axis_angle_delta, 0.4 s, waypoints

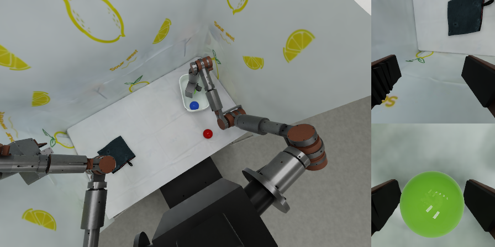R 542 -295 36, 0 -2 -100, -66 75 -2, 72. L 477 426 373, 30 0 -95, -95 -2 -30, 72. Camera 177 -34 1105, 18 -11 -98, -49 -87 0

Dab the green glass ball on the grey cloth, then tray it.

right position: 0.0 0.1 4.9; rotation: -0.41 -0.90 0.13 0.3
left rotation: -0.71 -0.60 0.36 0.1
